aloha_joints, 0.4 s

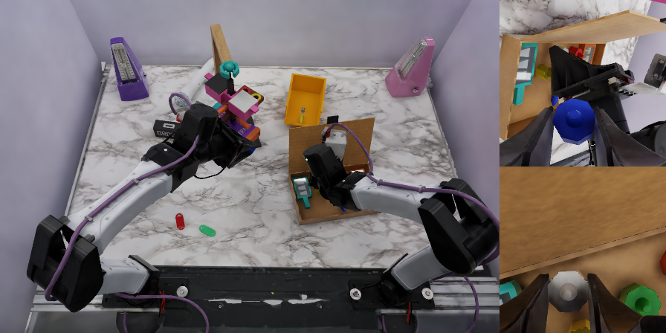R joints 37 87 40 -1 33 30, 319 -152 44, 76 -8 -64, -10 -99 0, 22. L joints -32 73 56 -17 7 -77, 300 55 205, 63 -53 -57, 32 -49 81, 23. Camera -175 60 936, 50 -1 -87, 0 -100 1
[-0.561, 1.270, 0.970, -0.292, 0.119, -1.335, 0.27, 0.652, 1.519, 0.692, -0.009, 0.574, 0.529, 0.26]

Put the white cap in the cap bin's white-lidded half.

[-0.561, 1.270, 0.970, -0.292, 0.119, -1.335, 0.12, 0.690, 1.317, 0.809, -0.146, 0.426, 0.309, 0.12]
